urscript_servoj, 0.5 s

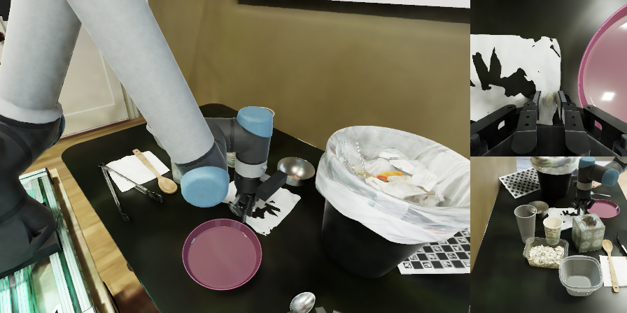R joints -216 -57 124 -157 -90 44, 466 -178 24, -1 0 -100, -99 -16 1, 22. Camera 133 -492 528, 55 61 -57, 76 -64 5
servoj([-3.7748, -0.9999, 2.1701, -2.7382, -1.5728, 0.7720])
rq_move(190)

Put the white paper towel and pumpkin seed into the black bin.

servoj([-3.7748, -1.0174, 2.1700, -2.7198, -1.5728, 0.7720])
rq_move(255)
